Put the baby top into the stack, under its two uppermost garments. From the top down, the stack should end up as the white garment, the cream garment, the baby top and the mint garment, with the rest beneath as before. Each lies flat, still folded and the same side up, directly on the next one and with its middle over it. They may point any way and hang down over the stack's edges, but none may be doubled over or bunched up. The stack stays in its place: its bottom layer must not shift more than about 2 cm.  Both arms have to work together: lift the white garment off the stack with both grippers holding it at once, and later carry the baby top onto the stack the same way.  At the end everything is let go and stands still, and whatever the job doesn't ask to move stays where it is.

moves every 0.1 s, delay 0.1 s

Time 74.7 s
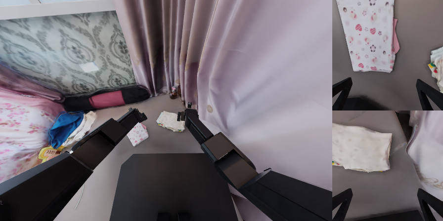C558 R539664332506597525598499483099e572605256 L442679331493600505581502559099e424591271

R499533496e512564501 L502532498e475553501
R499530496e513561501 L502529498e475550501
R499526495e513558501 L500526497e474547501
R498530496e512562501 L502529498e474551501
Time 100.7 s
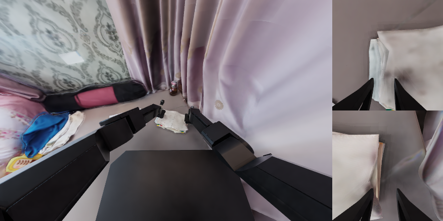C558 R545677331501600498598498480035e570594268 L484674352510596525592500461031e445578291

R497499500501500501491 L499501500500500500494
R498500500501500500489 L498501500500500500490
R499501499500500500493 L498501500500500500494
L498501500
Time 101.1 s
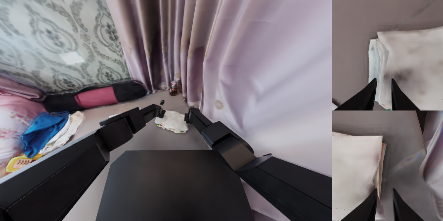C558 R545676332501600499598499480021e570594268 L484674352511596525592500461021e445578291

hold
hold
hold
R499502498500499500493 L499502500500500500493
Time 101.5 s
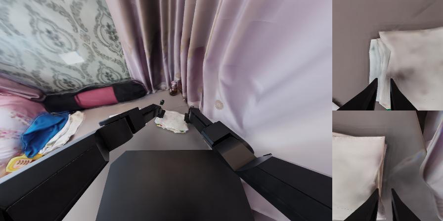C558 R544676332501600499598499480019e570594268 L484674352510596525592500461019e445578291

R500502498500499500493 L499502500500500500493
R501502497500500500484 L498502500500499500484
R503502497500500499488 L497502500500499500488
R504502498500500499492 L498502500500500500492
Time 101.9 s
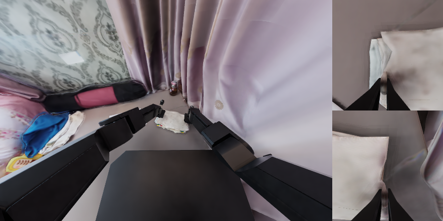C558 R544676332500600499598499480009e570594268 L484674352510596525592500461009e444578291

R504502499499500500492 L497501501500500500492
R504502499499500500492 L497502501500499500492
R505502499 L497502501
R504502499 L498501501
